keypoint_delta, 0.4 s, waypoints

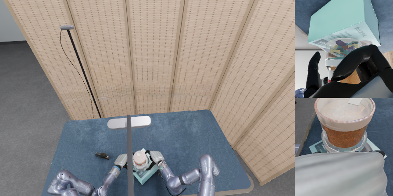R -27 1085 442, -78 62 -7, -10 -1 99, 103, tips -17 67 142, -21 155 144, -31 82 98, -43 82 79, -60 84 69. L -121 1088 432, 78 62 8, -10 0 100, 103, tips 1 61 147, 5 151 153, 20 80 97, 33 81 78, 48 86 68. Camera 1221, -2 71 71, 100 2 0

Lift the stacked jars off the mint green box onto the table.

R484502499500498505501500491i500498501 L517501502499500494499500506i501498500
